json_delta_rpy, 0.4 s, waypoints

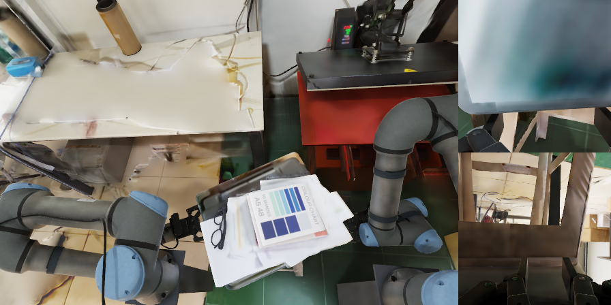R 216 -221 -112, -25 93 -29, -96 -27 -4, 36. L 242 248 -111, 39 -91 -14, -92 -39 1, 87. Camera -4 3 936, 47 17 -87, 8 -99 -15

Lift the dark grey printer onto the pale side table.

{"right": {"position": {"x": 0.9, "y": 0.2, "z": 5.5}, "rotation": {"roll": 0.0, "pitch": -0.2, "yaw": 0.0}}, "left": {"position": {"x": 0.0, "y": -0.7, "z": 5.4}, "rotation": {"roll": 0.0, "pitch": 0.1, "yaw": 0.0}}}
